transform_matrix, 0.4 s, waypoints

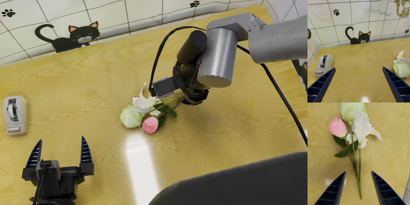R 428 -124 114, 16 17 -97, 97 14 18, 56. L 345 215 149, 96 -15 -25, -16 -99 0, 102. Camera 123 30 928, 33 -8 -94, -24 -97 0
right matrix: -0.168 0.973 0.156 0.428 0.975 0.141 0.173 -0.124 0.146 0.181 -0.973 0.114; gripper: 0.056
left matrix: 0.252 -0.157 0.955 0.345 -0.036 -0.988 -0.153 0.215 0.967 0.004 -0.254 0.149; gripper: 0.102

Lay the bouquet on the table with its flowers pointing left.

right matrix: -0.228 0.964 0.138 0.434 0.972 0.217 0.094 -0.117 0.060 0.155 -0.986 0.110; gripper: 0.055
